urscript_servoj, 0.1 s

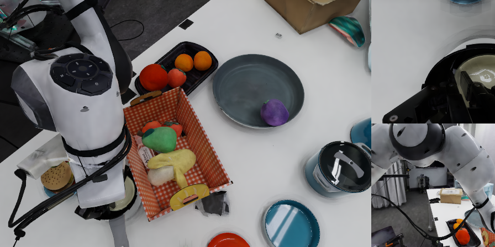R joints -27 47 -17 -96 -11 151 -14, 500 -512 38, -8 -34 -94, 22 91 -35, 14. Camera 692 -549 577, -12 45 -89, 97 23 -2
servoj([-0.4761, 0.8244, -0.2913, -1.6747, -0.1971, 2.6284, -0.2423])
rq_move(215)

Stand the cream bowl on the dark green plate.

servoj([-0.4760, 0.8249, -0.2915, -1.6765, -0.1977, 2.6308, -0.2419])
rq_move(255)
